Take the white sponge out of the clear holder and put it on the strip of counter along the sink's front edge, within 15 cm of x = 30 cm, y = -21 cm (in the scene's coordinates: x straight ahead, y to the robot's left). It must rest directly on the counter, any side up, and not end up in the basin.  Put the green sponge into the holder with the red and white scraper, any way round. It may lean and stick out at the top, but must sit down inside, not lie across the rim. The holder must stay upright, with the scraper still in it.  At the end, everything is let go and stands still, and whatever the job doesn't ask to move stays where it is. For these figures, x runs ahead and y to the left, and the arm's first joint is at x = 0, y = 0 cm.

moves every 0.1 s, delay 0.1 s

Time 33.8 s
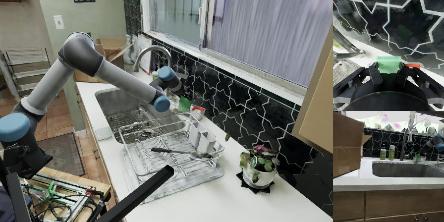C531 R528652539540574554580501440063

R501499500500500499522
R501500500500500500522
R500500500500500500522
R500500499500500500510
hold
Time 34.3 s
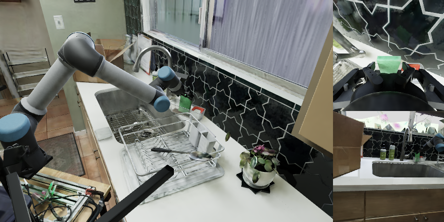C531 R528651539541574554580500440085

hold
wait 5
R498495497
R496491493
R490480486
R485469479
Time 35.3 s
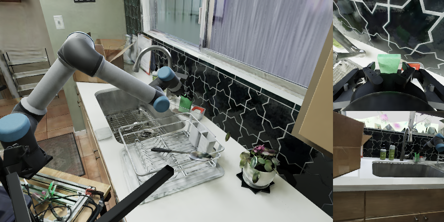C531 R527651538540574554580500440085

R477454469
R471443461
R467436456
R464433453
R472448464
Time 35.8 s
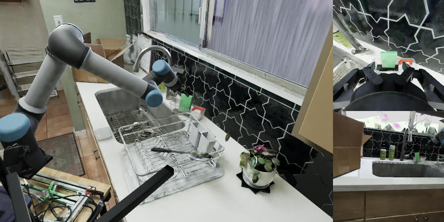C531 R521639529540574554580500440085

R480463475
R488478486
R494488493
R497493497
R499495498
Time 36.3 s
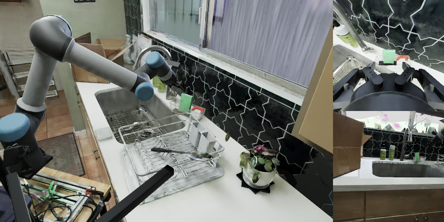C531 R515629522540574554580500440085

R500496499
R500498500
hold
hold
hold
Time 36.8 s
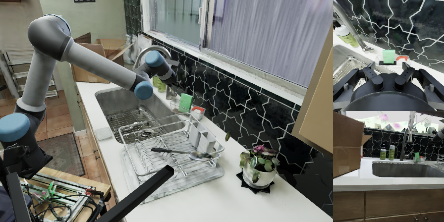C531 R515627521541574554580500440085

hold
hold
hold
hold
hold
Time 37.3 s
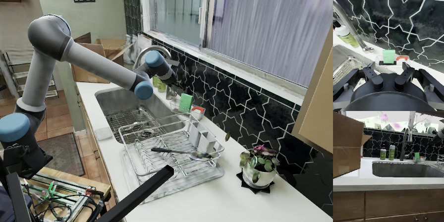C531 R515627521541574554580500440085

hold
hold
hold
hold
hold
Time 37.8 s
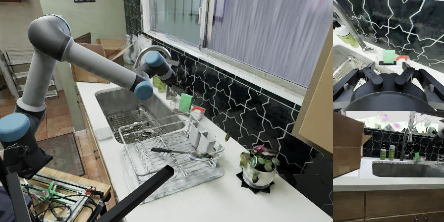C531 R515627521541574554580500440085

done
